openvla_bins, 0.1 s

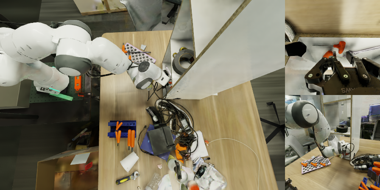R 206 -99 942, 58 18 79, 1 -98 21, 33. Camera 947, 0 -21 -98

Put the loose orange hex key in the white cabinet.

128 128 128 128 128 128 103
